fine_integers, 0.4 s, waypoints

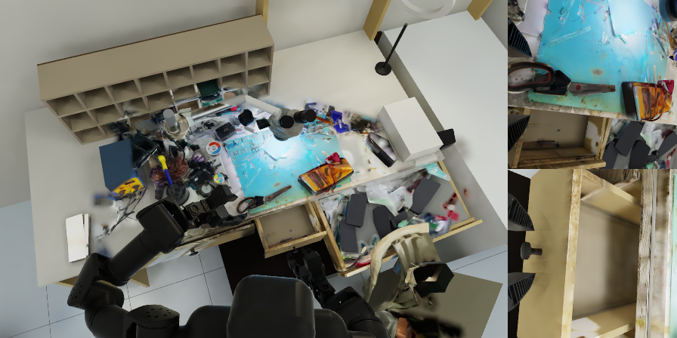R 306 -131 -93, 69 33 -64, 42 -91 0, 46. L 422 82 68, 37 -62 -69, -86 -51 0, 62. Camera 49 40 1222, 41 0 -91, 3 -100 2
30605,-13050,-9320,-26248,-5827,-12265,4563,42185,8235,6846,22458,-12745,9524,6165

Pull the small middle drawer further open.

30736,-12883,-9313,-26240,-5829,-12268,68,42171,8241,6806,22469,-12743,9542,6209
